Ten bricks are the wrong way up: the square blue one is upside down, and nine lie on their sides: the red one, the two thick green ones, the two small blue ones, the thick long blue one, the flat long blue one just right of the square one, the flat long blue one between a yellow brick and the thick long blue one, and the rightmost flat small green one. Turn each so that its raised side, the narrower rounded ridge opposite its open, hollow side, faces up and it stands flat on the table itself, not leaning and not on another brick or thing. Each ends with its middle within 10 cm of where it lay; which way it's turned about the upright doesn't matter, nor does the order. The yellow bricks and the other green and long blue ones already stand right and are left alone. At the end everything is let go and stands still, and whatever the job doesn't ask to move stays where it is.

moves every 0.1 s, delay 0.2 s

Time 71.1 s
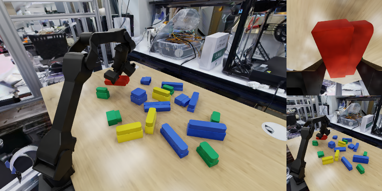C533 R457578416471593522474514404053

R504490486521478471500
R503494487520479470500
R503498486518481469500
R503501486518482467500
R503504485517483464500
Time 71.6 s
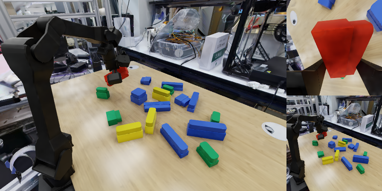C533 R459571410500586551528549417053

R503507484516484461500
R502511483513488460500
R502513483512490461500
R502517486509494467500
R502521487507496473500
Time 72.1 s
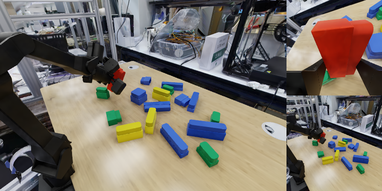C533 R461574402529558576577533446053

R501523492503499483500
R500522495502500490500
R499516499501500496500
R500512499
R500505500
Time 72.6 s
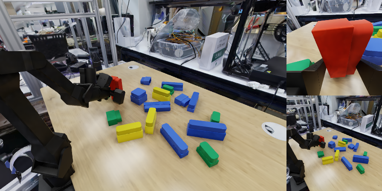C533 R461584398541539582588508453053

hold
hold
hold
R500500500500500500526
R500499500500499500526
